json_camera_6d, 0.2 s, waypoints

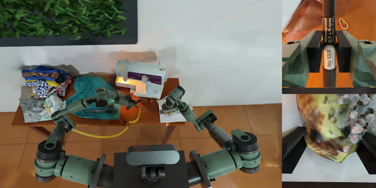R 206 131 1263, 13 29 95, 97 -23 -7, 53. L -53 68 1257, 56 26 78, 31 81 -49, 15. Camera 1231, 1 -49 -87
{"right": {"position": [0.206, 0.131, 1.263], "rotation": [-0.195, -0.931, 0.309, 0.972, -0.226, -0.067], "gripper": 0.053}, "left": {"position": [-0.053, 0.068, 1.257], "rotation": [0.766, -0.520, -0.378, 0.308, 0.813, -0.494], "gripper": 0.015}}

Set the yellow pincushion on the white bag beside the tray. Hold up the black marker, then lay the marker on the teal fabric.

{"right": {"position": [0.206, 0.132, 1.265], "rotation": [-0.197, -0.930, 0.311, 0.971, -0.228, -0.066], "gripper": 0.035}, "left": {"position": [-0.044, 0.071, 1.254], "rotation": [0.773, -0.398, -0.494, 0.126, 0.859, -0.496], "gripper": 0.000}}
